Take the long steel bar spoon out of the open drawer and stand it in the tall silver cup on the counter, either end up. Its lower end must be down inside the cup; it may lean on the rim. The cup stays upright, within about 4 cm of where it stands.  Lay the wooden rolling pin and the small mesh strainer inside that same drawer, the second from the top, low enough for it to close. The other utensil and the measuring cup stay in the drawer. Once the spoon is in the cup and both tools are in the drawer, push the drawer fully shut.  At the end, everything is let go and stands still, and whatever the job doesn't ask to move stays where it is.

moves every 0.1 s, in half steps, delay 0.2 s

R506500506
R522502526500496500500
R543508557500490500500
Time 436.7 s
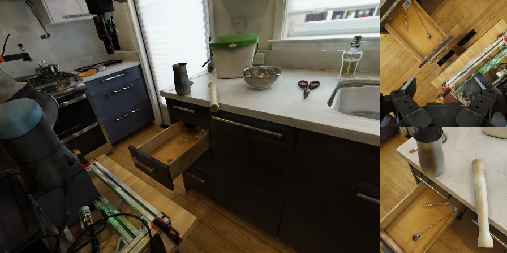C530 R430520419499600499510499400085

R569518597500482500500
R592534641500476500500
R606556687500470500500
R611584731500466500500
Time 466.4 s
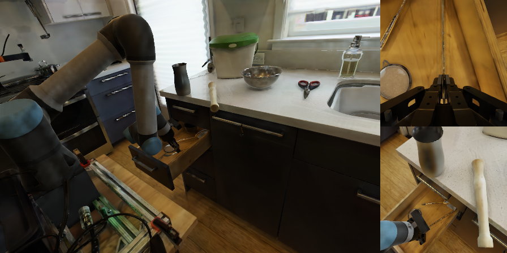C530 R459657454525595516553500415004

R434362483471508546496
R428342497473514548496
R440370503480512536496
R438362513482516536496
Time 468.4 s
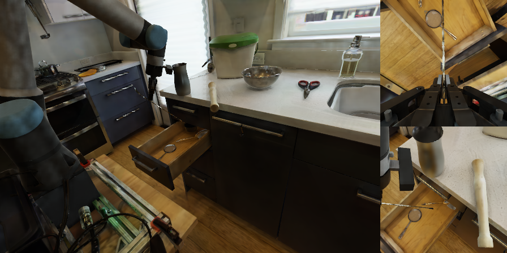C530 R438579464465593494516500401004

R517344542502534512496
R521332550502540514496
R517364540502534510496
R523360546504540512496
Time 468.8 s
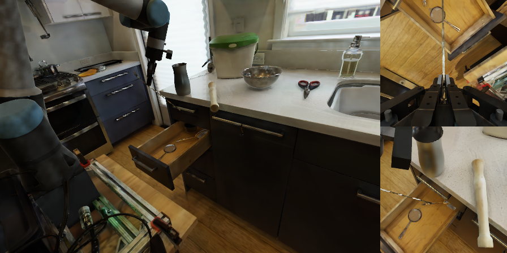C530 R440561469460591499503500400004

R527356552504546512496
R535344560506552514496
R539332567506558516496
R531366552506546512496
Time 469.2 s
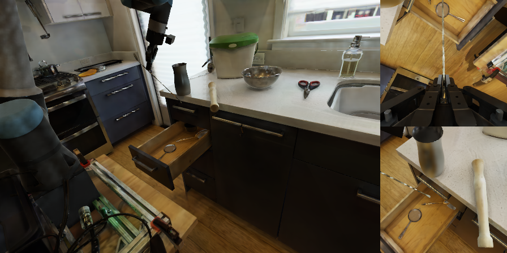C530 R443545475455589507486501401004

R531362554506548512496
R533360556506550514496
R537346562506556514496
R539336569508560516496
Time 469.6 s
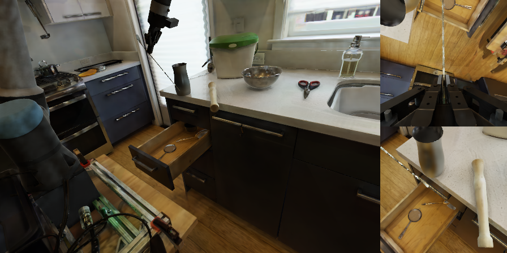C530 R447528482453586519465501406004

R531370552506548514496
R533374562506538514496
R537376572506526514496
R543378593508508516496
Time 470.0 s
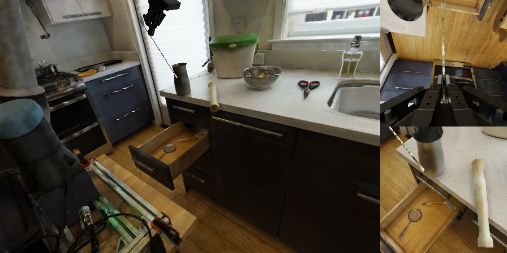C530 R452511490453583532445501417004

R547380609510492516496
R541400601508482514496
R533420588508478512496
R519446560506482508496
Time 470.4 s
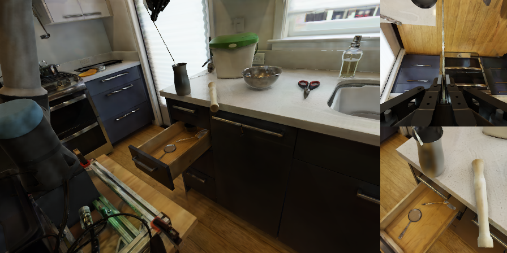C530 R457497500450579537440500420004

R510468538504488504496
R502482520502494502496
R498490510
R496494506
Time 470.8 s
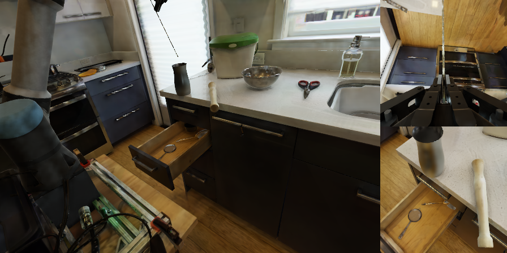C530 R461489508445576535446500416004

R496496502
R496496502
R496498500
hold
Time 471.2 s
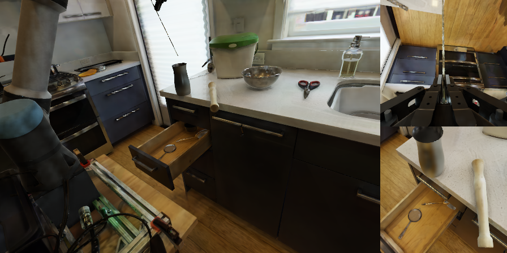C530 R461489509444575535447500415004

hold
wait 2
R508518498500500502496
R528566496504498506496
R548632489508498514496
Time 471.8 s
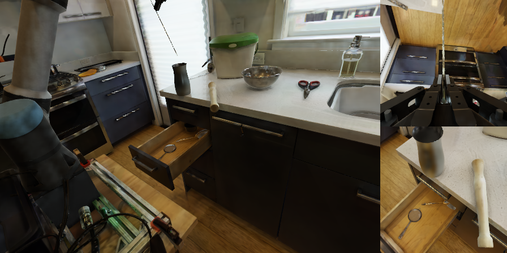C530 R461489509444575535447499415004

R566698477512498520496
R568742465516500524496
R552700467512502520496
R541692461512502518496
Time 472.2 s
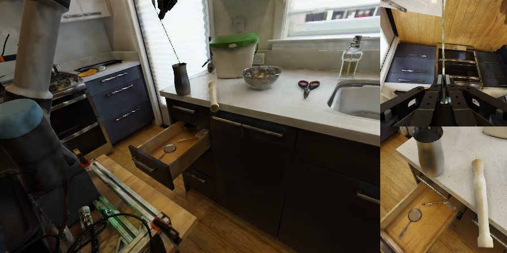C530 R464498509441573536448499415004

R526652464510502514496
R518608474506502510496
R512572482504502506496
R508540490
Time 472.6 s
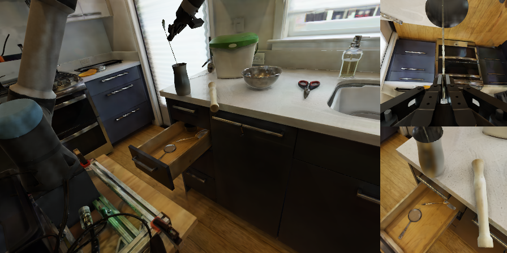C530 R470524504435565540447500415004

R506522494
R504514496
R504510496
R504506498
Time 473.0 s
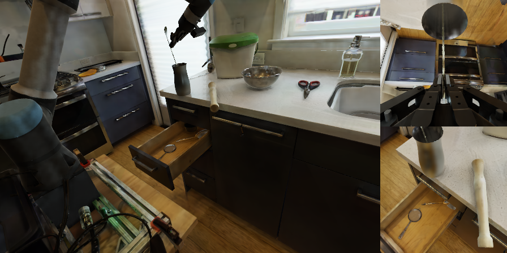C530 R471530503434563541447500415004

R502504498
hold
hold
hold
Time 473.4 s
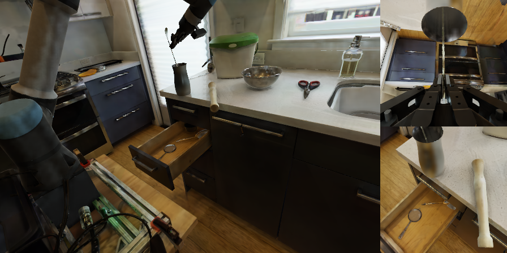C530 R471531502434563541447500415004

hold
R500498500500500500514
R500498500500500500508
R500498500500500500526
R500498500500500500526
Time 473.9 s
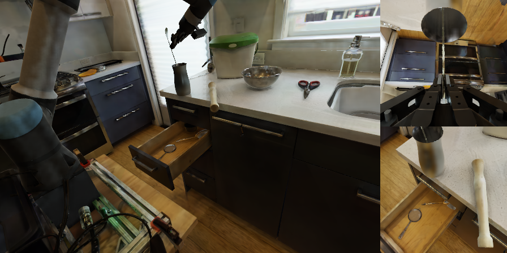C530 R471531502434563541447500415004

R526474484500500500535
R552448469500500500537
R568438467500500500536
R576436469500500500532
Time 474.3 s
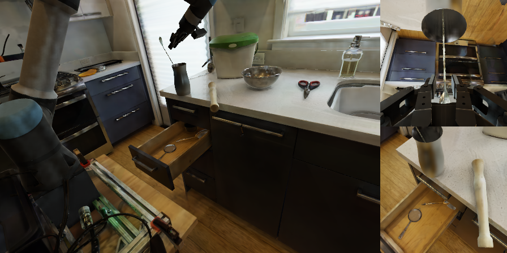C530 R472531502434563541447500415028

R560452479500500500518
R540468487500500500512
R524482492
R512492496
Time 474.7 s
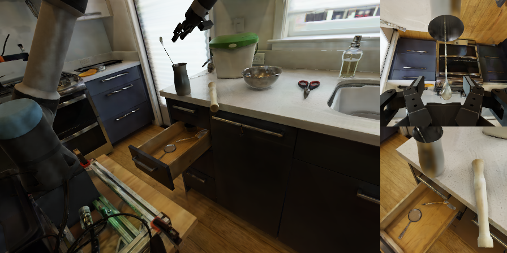C530 R480523498434563541446500416062

R506496498
R504498498
hold
hold
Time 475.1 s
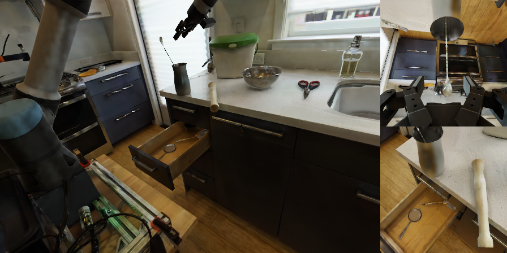C530 R482522498434563541446499416062

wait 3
R500504500502498498500
R504510500504496496500
R510518498508492490500
R516530494514486482500
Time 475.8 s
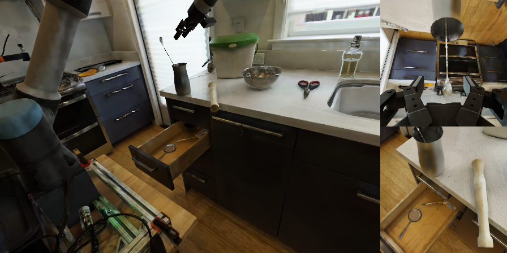C530 R482522497434563541447500415062

R524544492520480476500
R530556488526474468500
R538566484531466460500
R542574481535460454500
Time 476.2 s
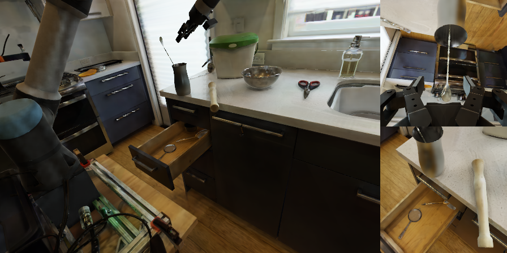C530 R484525497436565541451508413062

R548580477537456446500
R552586475541450443500
R554590471541446437500
R556594467543440433500
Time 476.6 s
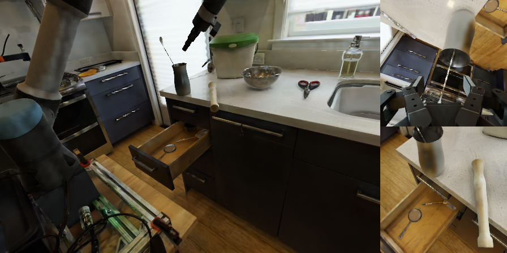C530 R490534495442570541468527409062

R558596465541436431500
R559596461541434427500
R559594459537430426500
R557592457535428424500
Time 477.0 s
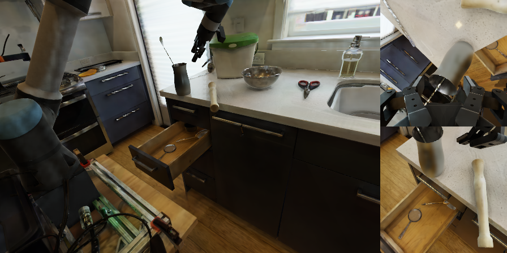C530 R497546491452577541501547412062

R555588455533428422500
R553586453529426422500
R549580451525428424500
R545574451521428426500
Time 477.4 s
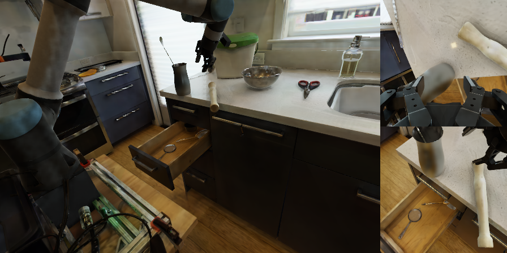C530 R504559486465584541541554426062

R541568451517430428500
R537560452513432430500
R533554452511436434500
R529546454507440438500
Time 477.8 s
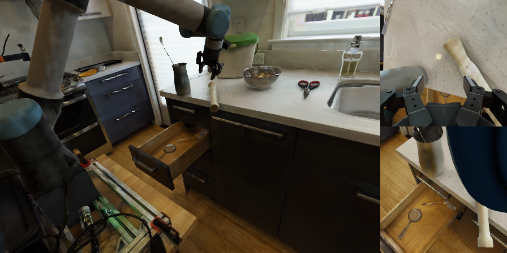C530 R510569481479589541575542449062

R525538456505444444500
R521532460503450448500
R516526464501456456500
R512518470500464462500
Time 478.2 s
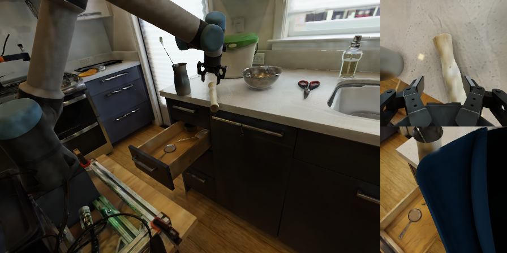C530 R514576475492591541594521472062

R508512476500472470500
R504506482500480478500
R502502488500488486500
R500498494500492492500
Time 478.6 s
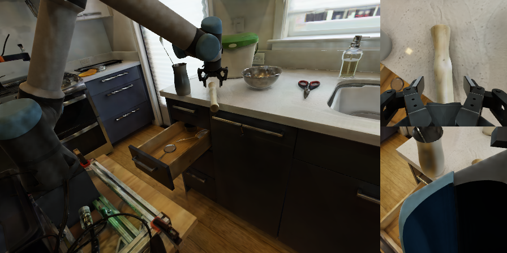C530 R516579471500591540599505487062

R498496496500496494500
R498494498
R498492498
R498492500
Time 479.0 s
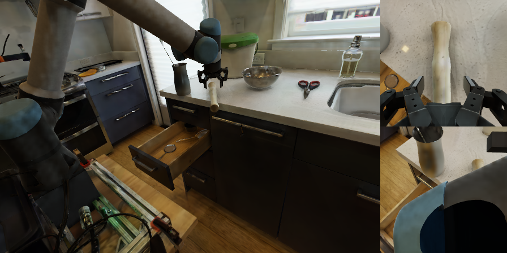C530 R516580470503591540600501492062

R498494500
hold
hold
hold
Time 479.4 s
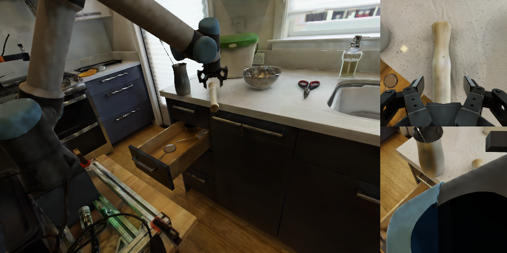C530 R516579470504591540600500492062

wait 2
R498510496
R496518488
R496528484
R494538482
R494544482
R494550482
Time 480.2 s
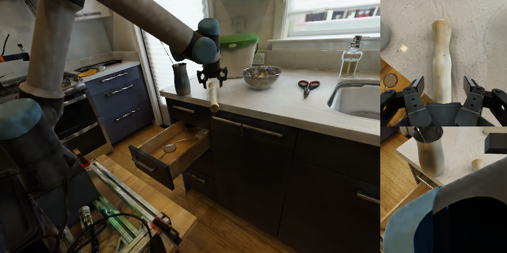C530 R515580469504591541600499492062

R494554482
R496546484
R496538488
R498532492
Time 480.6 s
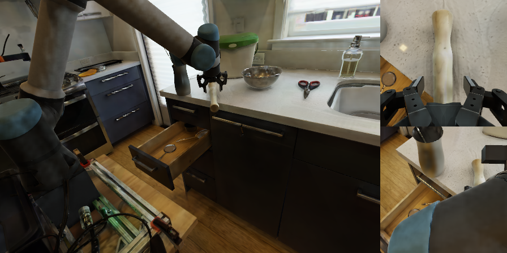C530 R515584467504591541600499492062

R498524496500500502460
R498518498500500502460
R498514498500500502460
R498512498
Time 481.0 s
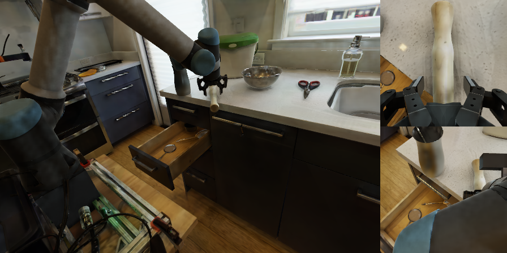C530 R515587466504591540600499492062

R498512498500500502460
R498510498500500502467
R498508498500500502468
R498508498500500502468
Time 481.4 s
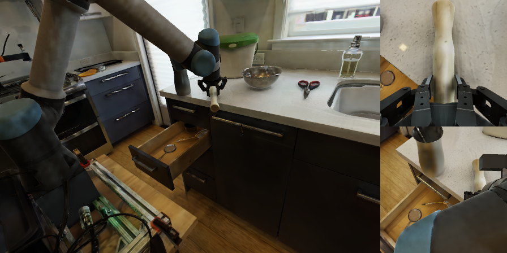C530 R515588466504591541600499492032

R498508498500500502468
R498508498
R498508498
R498508498
R498508498
R484494484
R470480470
R455464449
R443446437
R435434429
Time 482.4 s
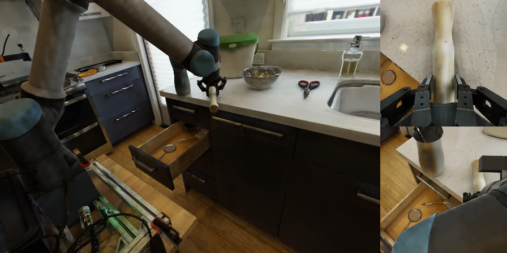C530 R513587465503591541600500492032

R431426425
R447440443
R462456462
R478472478
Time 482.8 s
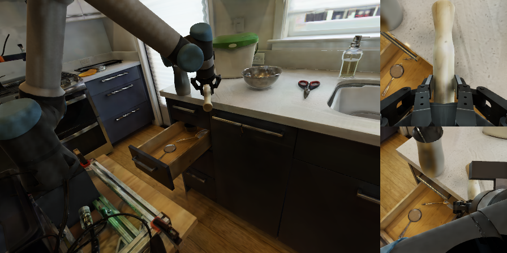C530 R506581457503591540600501492032

R490484490
R496488496
R500492498
R502494500
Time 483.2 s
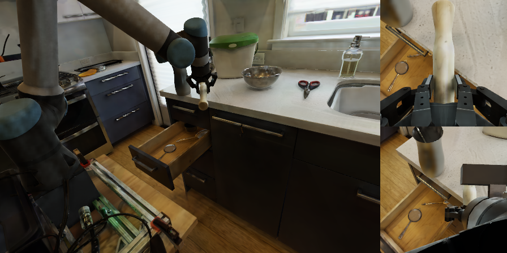C530 R502577453503591540600501492032

hold
hold
hold
hold
